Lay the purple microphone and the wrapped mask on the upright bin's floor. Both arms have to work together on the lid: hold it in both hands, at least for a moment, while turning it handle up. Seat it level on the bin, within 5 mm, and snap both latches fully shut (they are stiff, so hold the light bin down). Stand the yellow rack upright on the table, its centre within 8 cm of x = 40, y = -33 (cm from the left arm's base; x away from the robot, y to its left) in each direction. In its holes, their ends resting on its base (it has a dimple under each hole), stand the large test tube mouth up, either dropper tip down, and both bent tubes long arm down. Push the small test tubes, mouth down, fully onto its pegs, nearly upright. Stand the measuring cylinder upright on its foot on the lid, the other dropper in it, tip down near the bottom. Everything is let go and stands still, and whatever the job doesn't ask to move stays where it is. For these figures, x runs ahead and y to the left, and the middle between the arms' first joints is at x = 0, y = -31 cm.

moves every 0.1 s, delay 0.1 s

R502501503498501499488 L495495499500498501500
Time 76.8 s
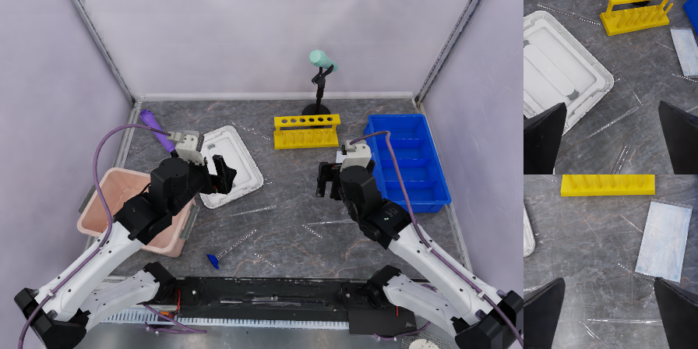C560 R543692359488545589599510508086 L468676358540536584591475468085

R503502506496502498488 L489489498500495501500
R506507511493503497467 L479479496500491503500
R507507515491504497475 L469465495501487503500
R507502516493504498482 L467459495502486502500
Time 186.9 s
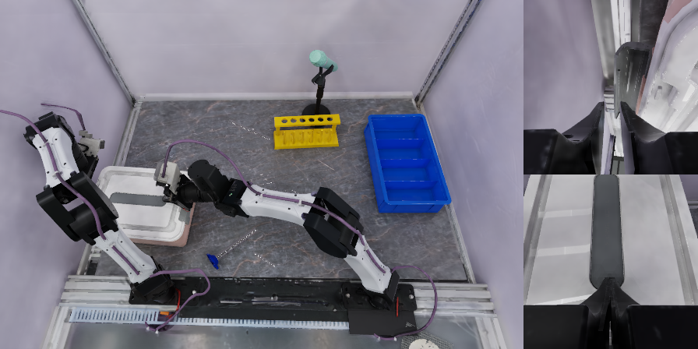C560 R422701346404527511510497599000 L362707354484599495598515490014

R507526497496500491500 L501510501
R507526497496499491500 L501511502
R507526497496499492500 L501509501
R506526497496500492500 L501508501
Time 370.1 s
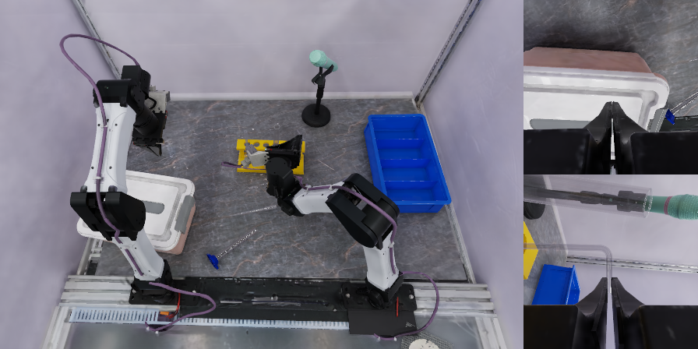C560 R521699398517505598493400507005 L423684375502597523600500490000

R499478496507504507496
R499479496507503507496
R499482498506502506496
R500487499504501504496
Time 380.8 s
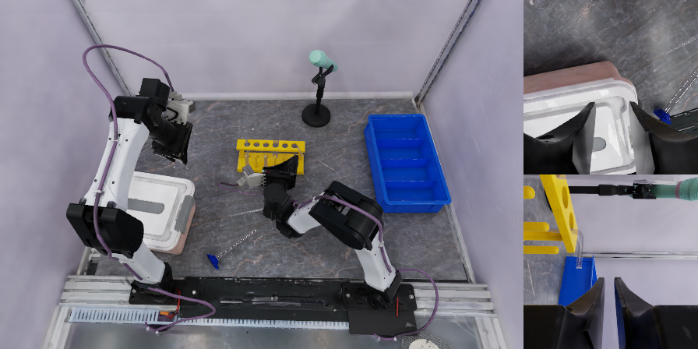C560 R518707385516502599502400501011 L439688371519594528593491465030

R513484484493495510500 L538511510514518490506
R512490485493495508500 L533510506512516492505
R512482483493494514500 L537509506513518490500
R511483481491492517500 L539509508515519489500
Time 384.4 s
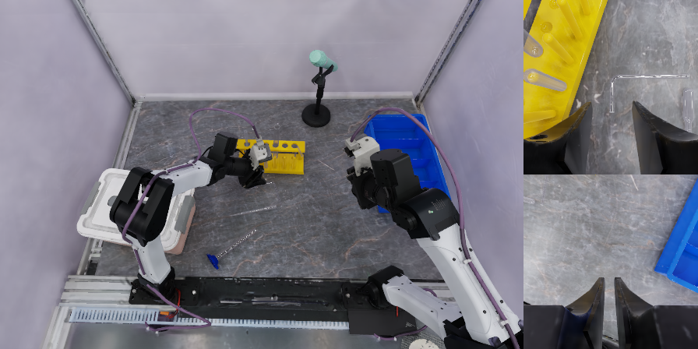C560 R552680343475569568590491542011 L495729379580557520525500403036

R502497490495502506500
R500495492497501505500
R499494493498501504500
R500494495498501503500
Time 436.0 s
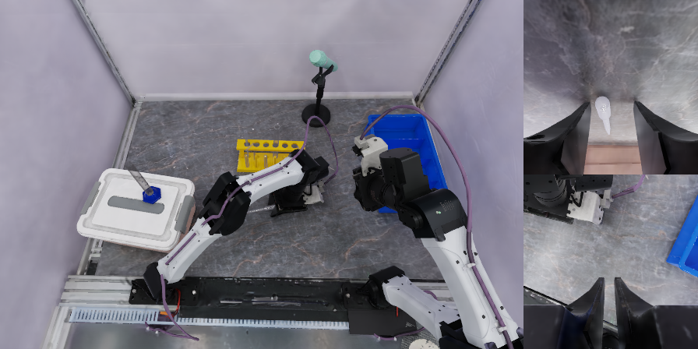C560 R552679340472571564591500540011 L501743355478597493518497402039

L506503506502500497500
L506503506502500497500
L506503506502500497500
L506503506502500497500
L505503506502500497500
L505503505502500497500
L505502505502500498500
L505502505502499498462
L504502505501499498462
L504502503501500498475
L503502502500500498492
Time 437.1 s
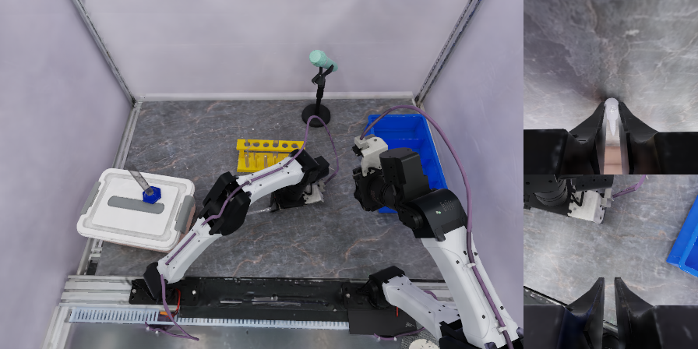C560 R552679340472571564591500540011 L502743356479598495518499402009

L503502502500500498492
L503502502500500498492
L502502503
L502502503
L502502503
L502502503
L502502503
L502502503
L502502503
L502502503
L502497503
L502491503
L500479502501499497492
L498466501500497497492
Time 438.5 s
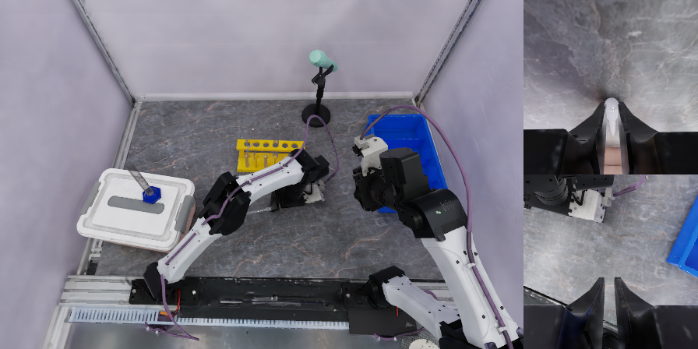C560 R552679340472571564591500540011 L502743356480598495519499402009

L490455496499494495492
L485443494499491493492
L475436488498489492492
L472429486499487490492
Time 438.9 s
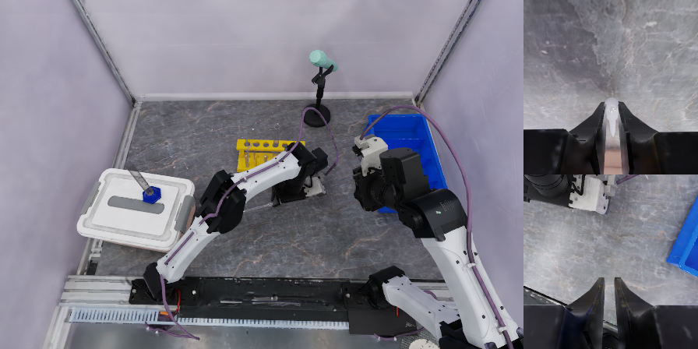C560 R552679340472571564591500540011 L503738359487599496523499403009

L470425483499485488492
L471426483500484486492
L470427482500482485492
L469428481500482484492
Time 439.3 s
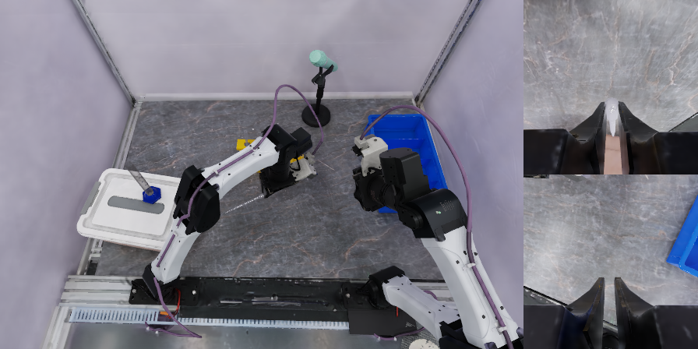C560 R552679340472571564591500540011 L496720359501600497536497407009

L469428481500481484492
L469429480500481483492
L470431479501482483492
L469434477501482484492
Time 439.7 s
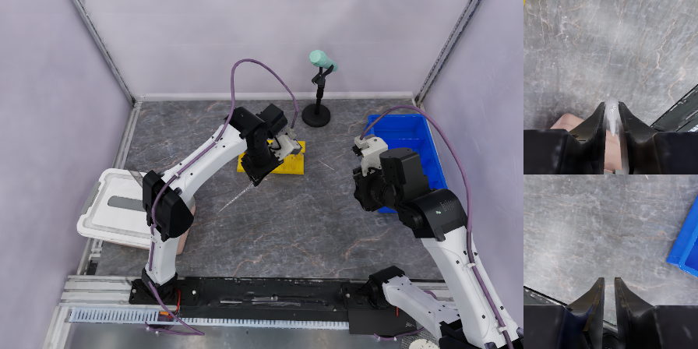C560 R552679340472571564591500540011 L490700360519598505552494415009

L469435476501483485492
L469436476501483485492
L469433478503484484492
L469429479506484483492
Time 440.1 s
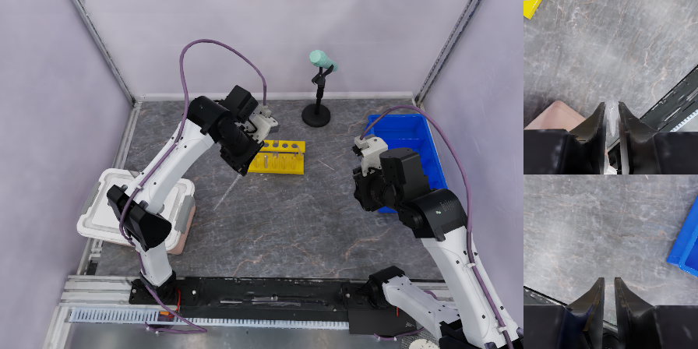C560 R552679340472571564591500540011 L482683359533593515564489424009

L469426479509484483492
L469427478510485483492
L471433478511487484492
L473440479512489485492
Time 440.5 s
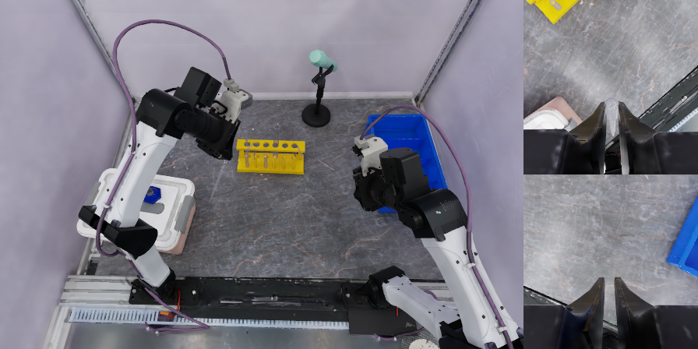C560 R552679340472571564591500540011 L475663360545583533574486434009

L475448480513491486492
L477451481516492486492
L476447485518491485492
L475444488520490485492
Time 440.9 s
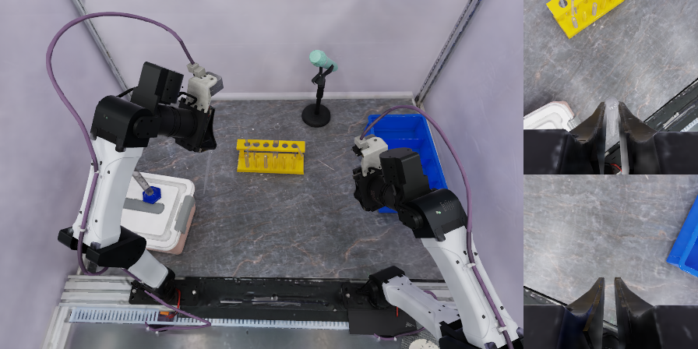C560 R552679340472571564591500540011 L467649358550572549579486440009

L472442491520489487492
L470441493520489488492
L465441492521489490492
L461444489521489492492
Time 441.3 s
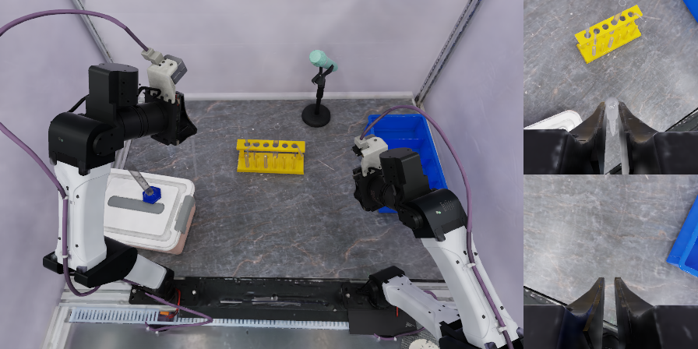C560 R552679340472571564591500540011 L458634359550555567584487448009

L459453486520490495492
L460458483520493497492
L468467483517496499492
L469475483514497501492
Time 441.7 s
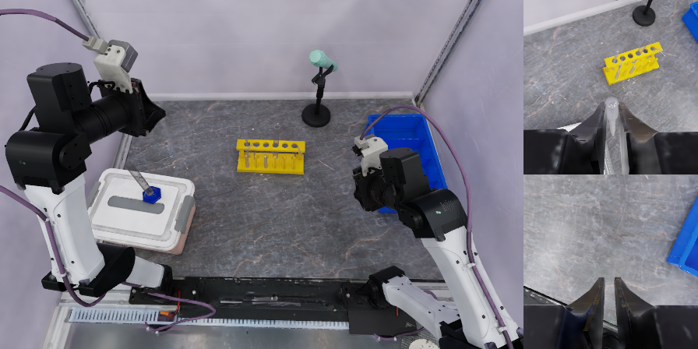C560 R552679340472571564591500540011 L443621360540539583591490460009

L470483484510499502492
L469489486507499503492
L469493484506500503492
L474497481504502502492
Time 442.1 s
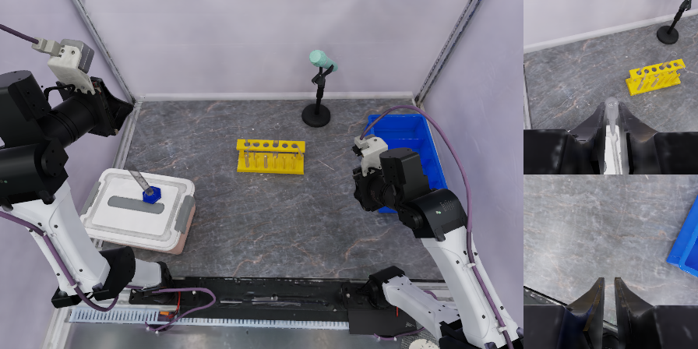C560 R552679340472571564591500540011 L429616359531531590595495470009

L478502480502503501492
L492503482501505501492
L500506484502507501492
L503507486503507501492
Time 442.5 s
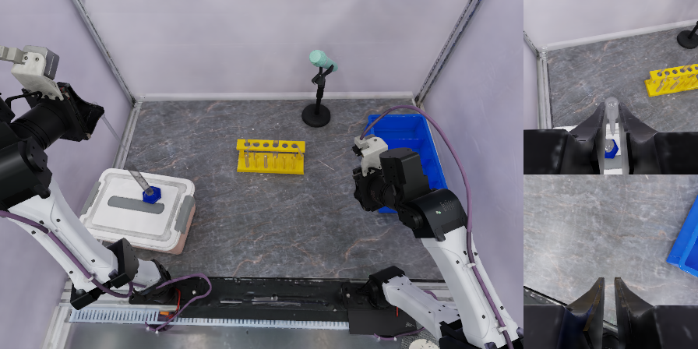C560 R552679340472571564591500540011 L417616357525529593597497475009

L500509486504505501492
L499504487506504502492
L506502489506505503492
L510501491505505503492
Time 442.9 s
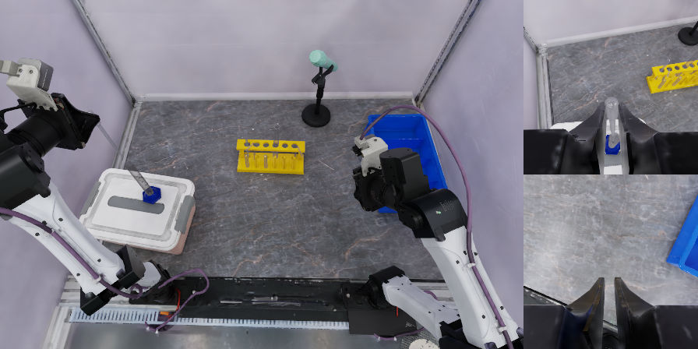C560 R552679340472571564591500540011 L413620355525528593597496475009

L511504493504505502492
L510505493503504502492
L509504493503503501492
L509503493502503501492
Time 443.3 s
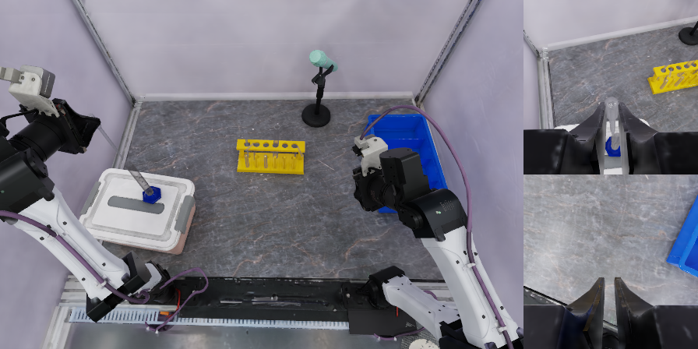C560 R552679340472571564591500540011 L413622355526526593596498474009

L510504493502503501492
L510503493502503501492
L510502493501503501492
L510499493501503501492
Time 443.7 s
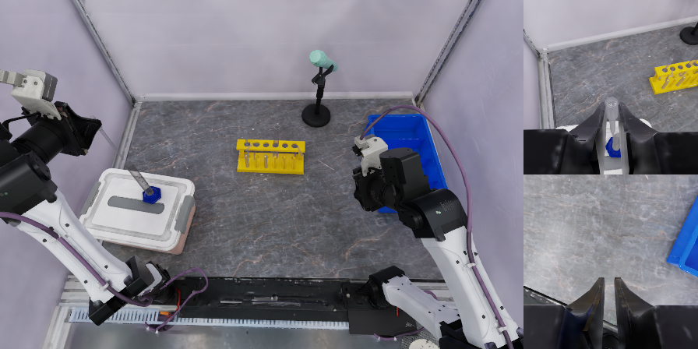C560 R552679340472571564591500540011 L413623355526526593596499473009

L510499493501503501492
L510499493
L510499493
L510499493
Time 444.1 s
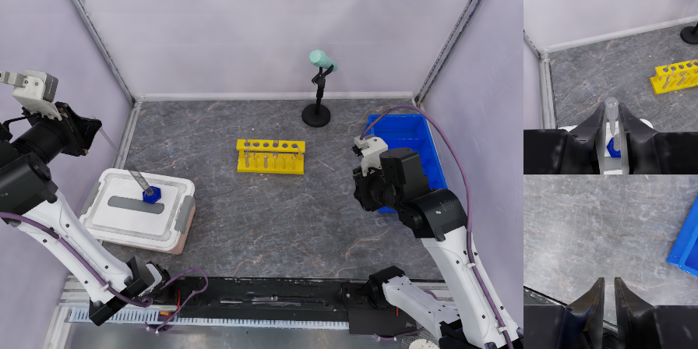C560 R552679340472571564591500540011 L413623355526525593596500473009

L509500493
L506501495
L503503498
L500504501
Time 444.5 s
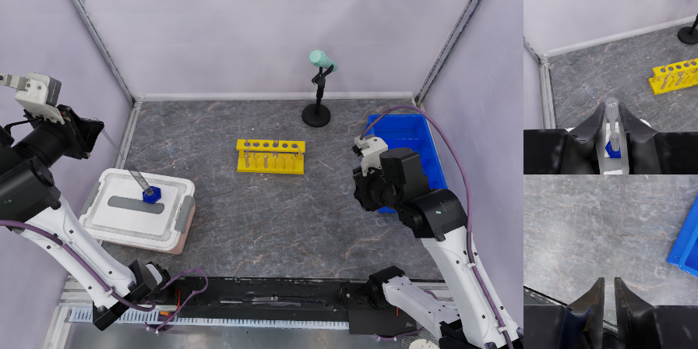C560 R552679340472571564591500540011 L415622353528524593596502471009

L498504502
L498503502
L498502502
L499501501
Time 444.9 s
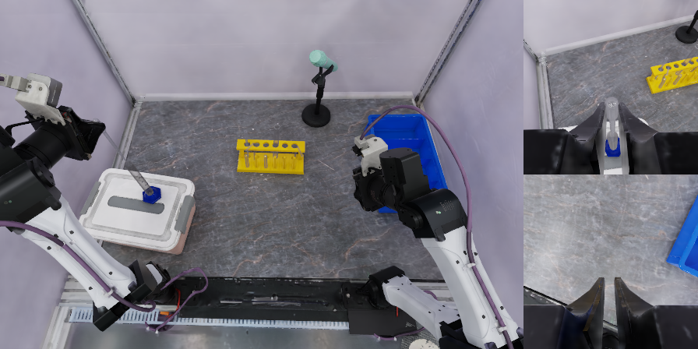C560 R552679340472571564591500540011 L416622352528524593596501471009

hold
L499501501
L498502501
L497503501
L497503501
L497502501
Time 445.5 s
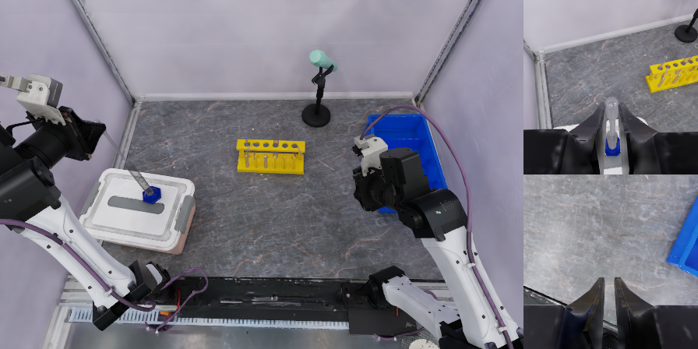C560 R552679340472571564591500540011 L415623353529525592596499471009

L497502502
L498501501
L498501501503499501492
L499499499503499502492
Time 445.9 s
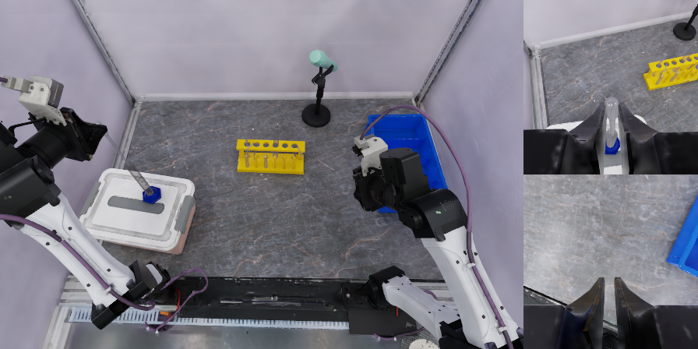C560 R552679340472571564591500540011 L415626354529527592596497471009

L500497499504499503492
L499495499504499503492
L498497500503499502492
L498500500503499502492
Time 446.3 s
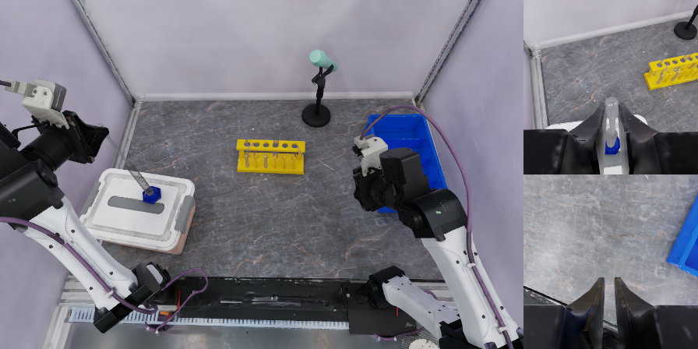C560 R552679340472571564591500540011 L415627353529526592596497471009

L498502500503499502492
L499503500503499502492
L499502500504499502492
L498501500504499503492
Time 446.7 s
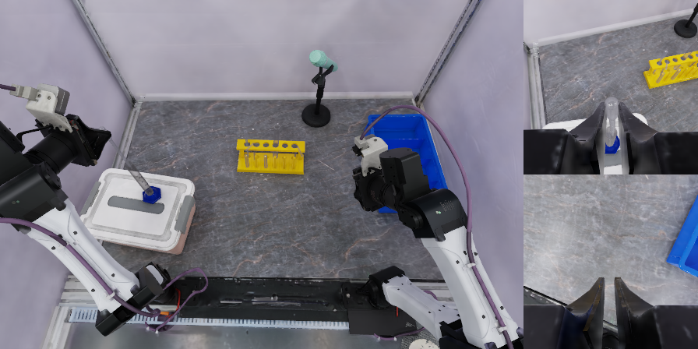C560 R552679340472571564591500540011 L415630353529527592596497471009

L498502501503499502492
L498501501503499502492
L498502501503499502492
L498503500503499502492
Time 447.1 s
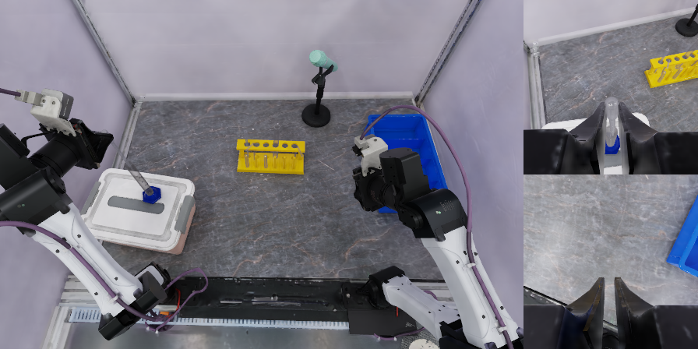C560 R552679340472571564591500540011 L415633353529527592596497471009

L498503500503499502492
L498502500503499502492
L498502501503499502492
L497502501503499502492
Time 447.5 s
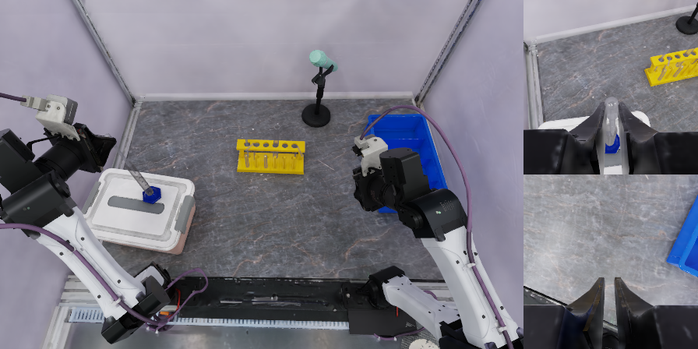C560 R552679340472571564591500540011 L415636353529527592596497471009

L497503501503499502492
L498503500503499502492
L498503500503499502492
L498502500504499503492
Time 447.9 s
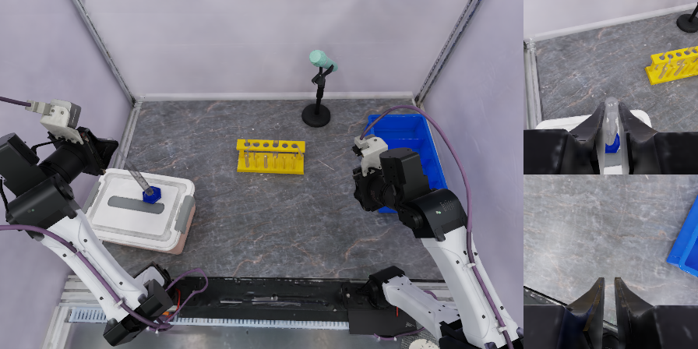C560 R552679340472571564591500540011 L415639353529527592596497471009

L497502501504499503492
L497503501503499502492
L497502501503499502492
L497502501503499502492
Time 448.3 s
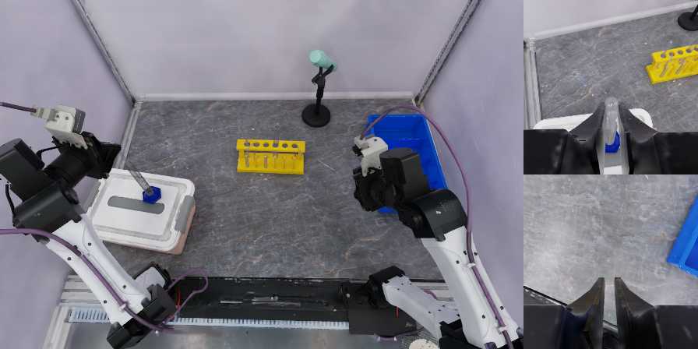C560 R552679340472571564591500540011 L416641353529526592596498471009

L497503501503499502492
L497503501503499502492
L497503501503499502492
L497503500503499502492
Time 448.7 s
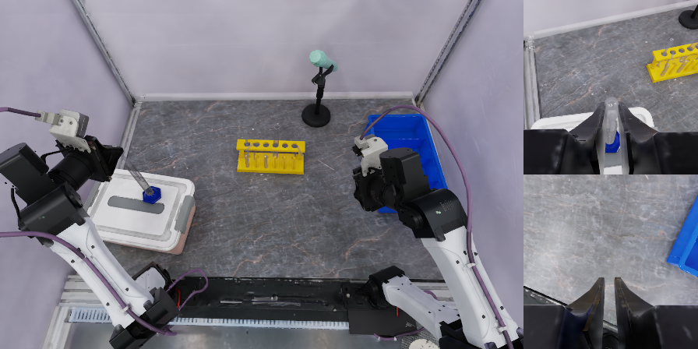C560 R552679340472571564591500540011 L416644352529526592596498471009

L497503500503499502492
L497504501503499502492
L498503501503500502492
L498503501503500502492
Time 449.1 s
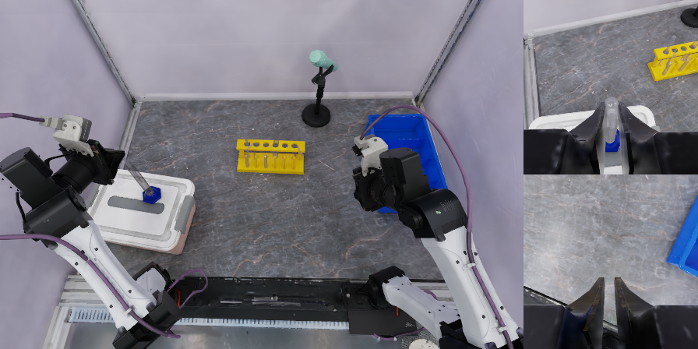C560 R552679340472571564591500540011 L416647352528526592596498471009

L498502501503500502492
L498503501503500502492
L498503500504500502492
L498503500504500503492
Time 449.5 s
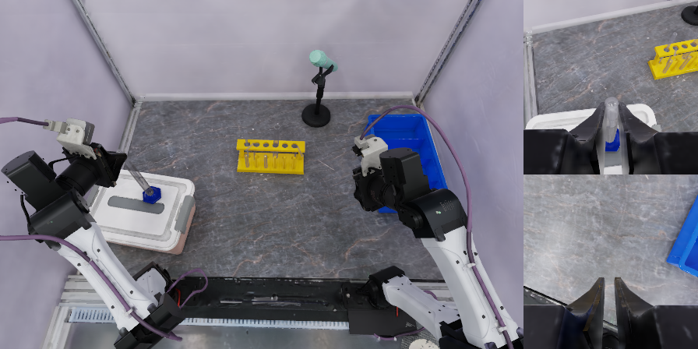C560 R552679340472571564591500540011 L415650352528526592596497471009

L499503500504500503492
L499502501503500503492
L499502501503500502492
L498503501503500502492
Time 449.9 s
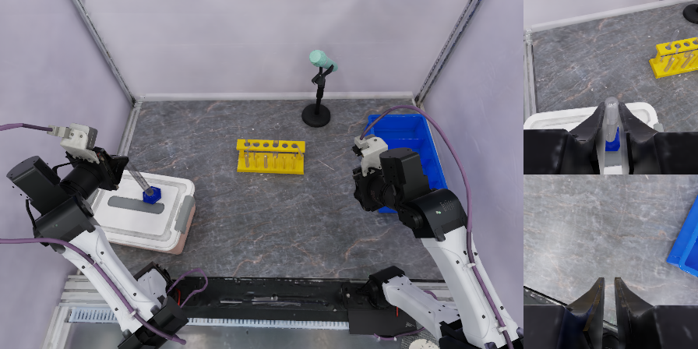C560 R552679340472571564591500540011 L415653352528526592596498472009

L499504501503500502492
L499503501503500502492
L499503501503500503492
L499502501503500503492
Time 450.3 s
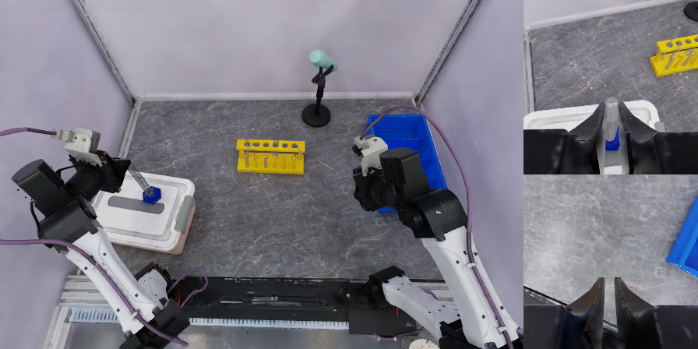C560 R552679340472571564591500540011 L415656352528526592596498472009

L499503501503500502492
L498502501503500503492
L498500501503500502492
L498497501503500503492
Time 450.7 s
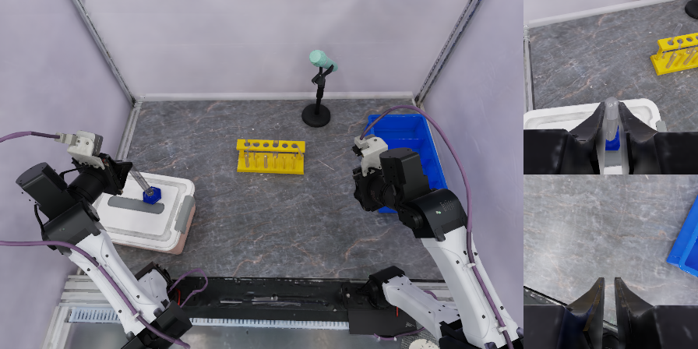C560 R552679340472571564591500540011 L415658352528526592596498472009

L499497501503500502492
L499497501502500502492
L499497501
L499497501
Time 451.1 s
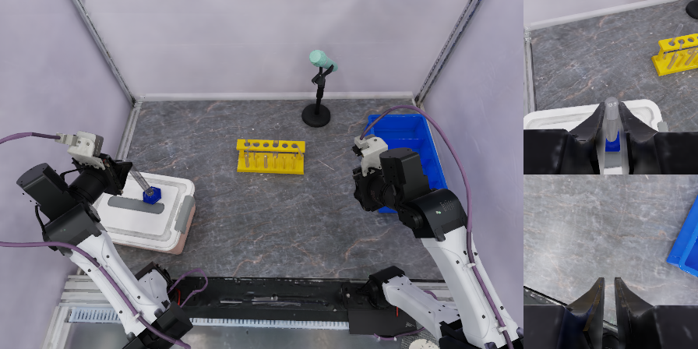C560 R552679340472571564591500540011 L415658352528525593596499471009

L499497501
L499498501
L499498500
hold
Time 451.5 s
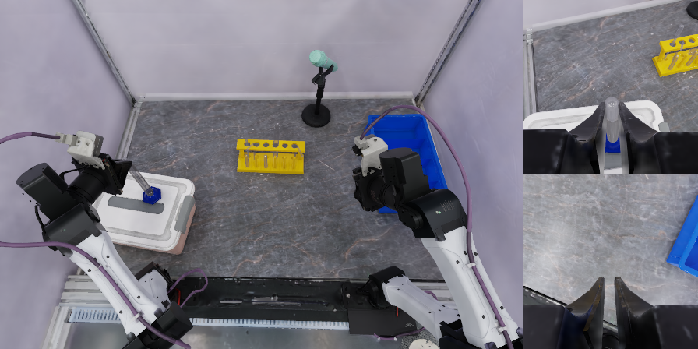C560 R552679340472571564591500540011 L415658352528525593596500471009

hold
hold
L500500500501500500506
hold
hold
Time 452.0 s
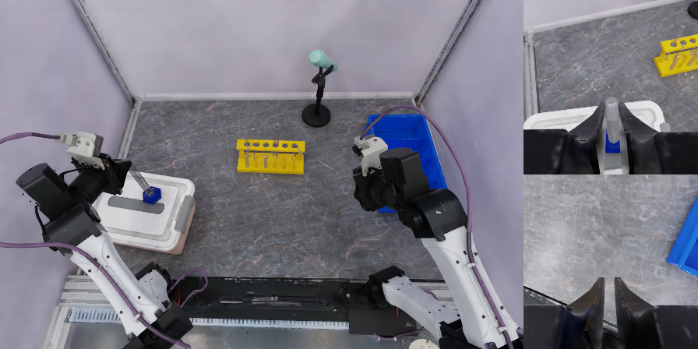C560 R552679340472571564591500540011 L415657352528524593596501471009

hold
hold
L500500500499500499514
L500500500499500499506
